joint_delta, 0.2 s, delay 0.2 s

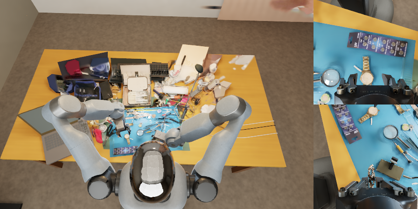R joints -121 -68 66 133 110 -19 21, 262 -18 92, 9 29 -95, 96 -29 0, 15. L joints 116 59 -50 -109 -10 -24 36, 331 208 69, -20 -7 -98, -30 95 -1, 56. Camera -50 -6 1313, 45 0 -89, 3 -100 1

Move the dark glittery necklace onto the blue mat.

R409380593401532464520485 L538531464548614416485499
